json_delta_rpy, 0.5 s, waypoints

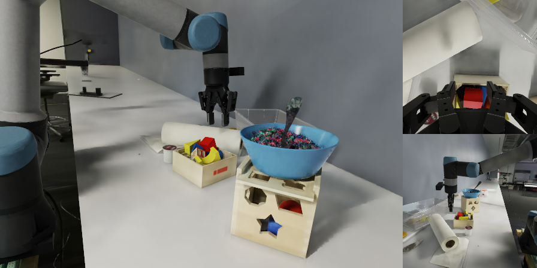R 533 61 138, 4 -14 -99, 33 -93 14, 48. Camera 126 -626 350, 43 85 -31, 90 -44 5

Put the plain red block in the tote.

{"arm": {"position": {"x": -36.5, "y": -17.9, "z": -12.7}, "rotation": {"roll": -0.2, "pitch": -0.7, "yaw": -5.0}}}
